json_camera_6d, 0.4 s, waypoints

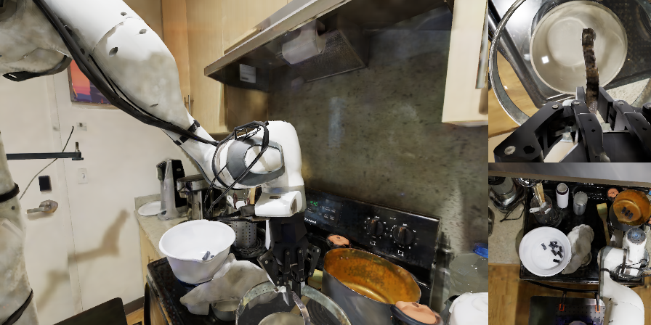R 95 263 389, 4 100 -7, 94 -2 33, 13. Camera 502, -1 -99 -13
{"arm": {"position": [0.095, 0.263, 0.389], "rotation": [-0.325, 0.080, 0.942, 0.945, -0.016, 0.327], "gripper": 0.013}}

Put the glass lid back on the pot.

{"arm": {"position": [0.095, 0.217, 0.386], "rotation": [-0.346, 0.082, 0.935, 0.936, -0.047, 0.350], "gripper": 0.000}}
